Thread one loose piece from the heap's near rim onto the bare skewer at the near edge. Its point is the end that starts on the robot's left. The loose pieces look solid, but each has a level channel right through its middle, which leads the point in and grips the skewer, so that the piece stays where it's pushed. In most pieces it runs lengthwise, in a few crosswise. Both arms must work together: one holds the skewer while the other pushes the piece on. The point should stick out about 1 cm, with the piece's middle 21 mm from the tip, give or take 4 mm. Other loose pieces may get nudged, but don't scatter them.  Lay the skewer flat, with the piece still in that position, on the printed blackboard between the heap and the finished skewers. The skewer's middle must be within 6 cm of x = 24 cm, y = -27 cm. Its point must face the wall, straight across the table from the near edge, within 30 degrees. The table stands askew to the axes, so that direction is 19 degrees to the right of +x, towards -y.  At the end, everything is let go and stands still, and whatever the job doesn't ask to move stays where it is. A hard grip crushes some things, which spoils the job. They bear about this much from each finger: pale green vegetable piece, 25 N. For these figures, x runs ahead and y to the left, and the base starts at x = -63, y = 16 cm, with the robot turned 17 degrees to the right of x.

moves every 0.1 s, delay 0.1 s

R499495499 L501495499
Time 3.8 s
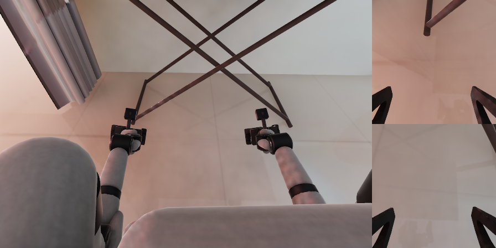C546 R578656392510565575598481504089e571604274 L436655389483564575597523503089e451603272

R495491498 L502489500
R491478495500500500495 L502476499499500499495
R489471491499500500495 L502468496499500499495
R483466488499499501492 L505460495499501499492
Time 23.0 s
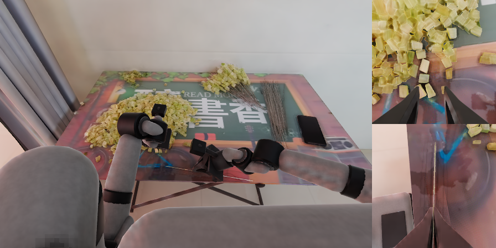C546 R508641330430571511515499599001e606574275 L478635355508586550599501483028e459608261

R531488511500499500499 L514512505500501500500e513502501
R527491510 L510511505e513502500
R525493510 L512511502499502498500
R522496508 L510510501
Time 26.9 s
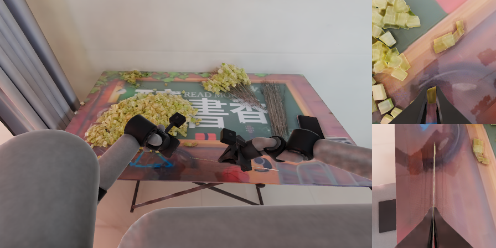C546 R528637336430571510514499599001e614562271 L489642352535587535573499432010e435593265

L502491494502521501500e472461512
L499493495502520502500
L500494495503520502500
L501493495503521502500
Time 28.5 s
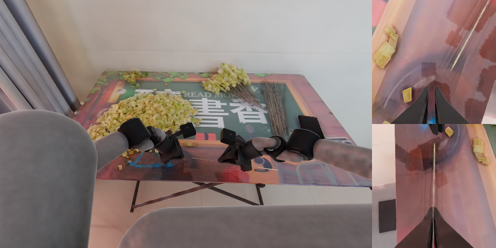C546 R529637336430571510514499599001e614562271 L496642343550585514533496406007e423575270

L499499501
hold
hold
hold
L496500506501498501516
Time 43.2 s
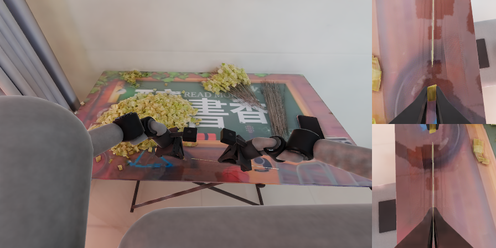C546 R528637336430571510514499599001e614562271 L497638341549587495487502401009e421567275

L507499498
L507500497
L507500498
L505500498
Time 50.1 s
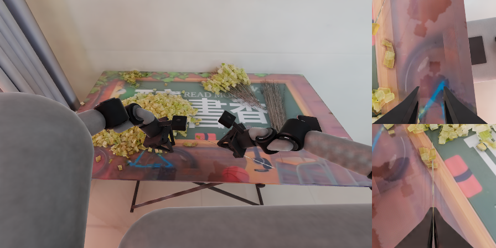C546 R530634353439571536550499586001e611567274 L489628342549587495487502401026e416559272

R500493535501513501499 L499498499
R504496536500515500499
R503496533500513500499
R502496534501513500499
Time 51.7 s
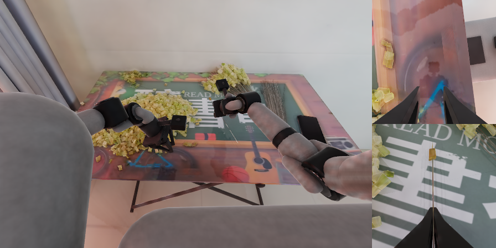C546 R534637405481570569596499528001e571584296 L488627342549587494487501401026e416558272

R496508515500513501499
R496514509498512501499
R496509508499510501499
R500501511501509500499
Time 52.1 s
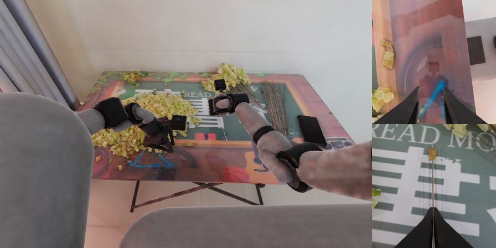C546 R534642410491571570599500512001e559584300 L488627342549587494486501401026e416558272

R498500507501505500499e481498503
R498503502e485503498
R496507499
R496513496
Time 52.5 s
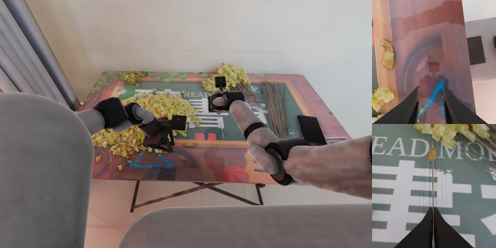C546 R535641414497569573600499505001e553582302 L488627342549587494486501401026e416558272

R499511497
R501507499
R500503500e493503498
R499502500e493503498
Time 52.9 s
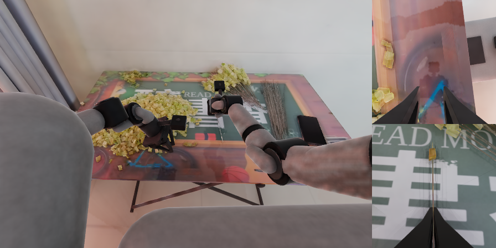C546 R535645413497569572600499505001e552582302 L488627342549587494486501401026e416558272

R496500499
R496503497
R498503497
R499502498
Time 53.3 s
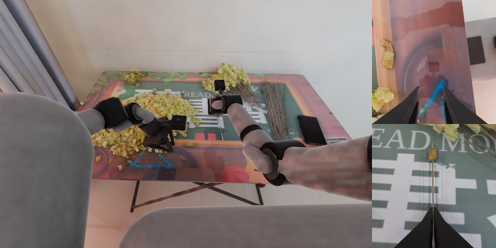C546 R535644414497569572600499505001e550583301 L488627342549587494486501401026e416558272

R499501499
hold
hold
hold
R499500499500500500521
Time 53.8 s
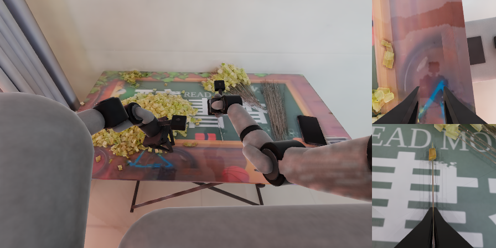C546 R534644413497569572600499506001e550583301 L488627342549587494486501401026e416558272

R500500499500500500521
R500500499500500500517
hold
hold
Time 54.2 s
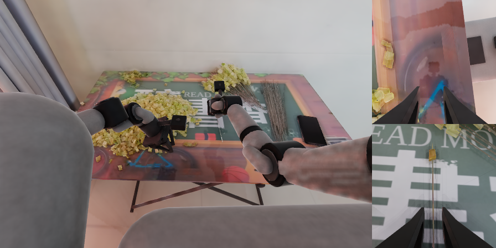C546 R534645413497569572600499505021e550583301 L488627342549587494486501401026e416558272

hold
hold
R501492500
R500486499
R501474493
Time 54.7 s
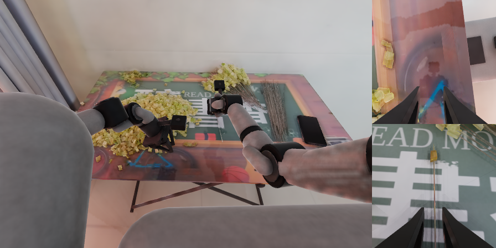C546 R534643413496569572600500506021e551585300 L488627342549587494486501401026e416558272

R502469486
R504468476e495528473
R504470469e489528471
R499486478
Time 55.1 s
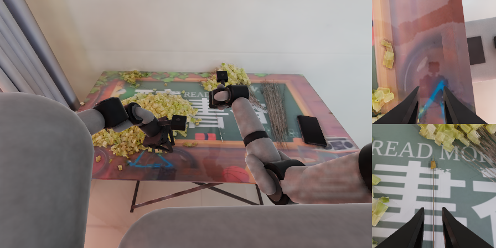C546 R535629407497569572600499506021e552592294 L488627342549587494486501401026e416558272

R499499492
R498503499
R498501500
hold
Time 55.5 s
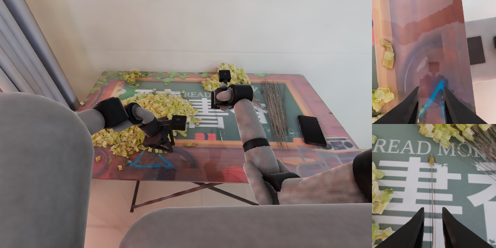C546 R535627403496569572600500505021e550596290 L488627342549587494486501401026e416558272

hold
hold
hold
hold
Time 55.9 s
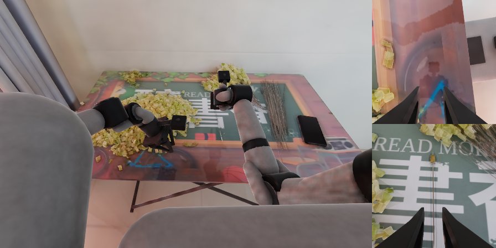C546 R535627403496569572600500505021e550596290 L488627342549587494486501401026e416558272

hold
hold
hold
hold
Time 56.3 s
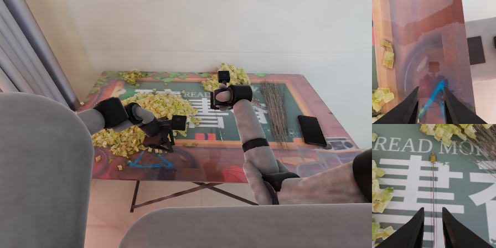C546 R535627403496570572600500505021e550596290 L488627342549587494486501401026e416558272

hold
hold
hold
hold
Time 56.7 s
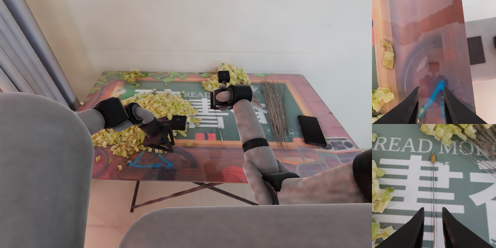C546 R535627403496570572600500505021e550596290 L488627342549587494486501401026e416558272

hold
hold
hold
hold
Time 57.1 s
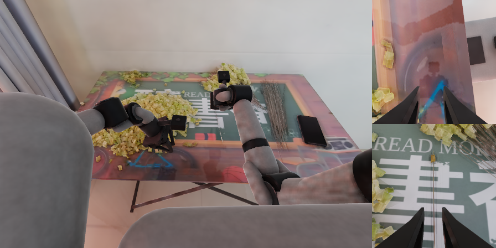C546 R535627403496570572600500505021e550596290 L488627342549587494486501401026e416558272

done
